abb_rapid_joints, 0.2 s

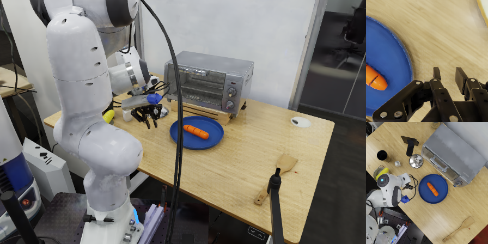R joints -27 -1 26 -149 -26 148 17, 433 -34 75, 0 -23 -97, -7 97 -23, 28. Camera -505 -272 736, 82 9 -56, 11 -99 0
MoveAbsJ [-27.0,-0.6,26.4,-149.4,-26.3,147.9,16.6], vmax, fine, tool0;
g_MoveTo 28.2;

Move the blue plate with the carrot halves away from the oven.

MoveAbsJ [-27.6,3.6,25.4,-143.6,-33.0,143.7,21.7], vmax, fine, tool0;
g_MoveTo 27.6;
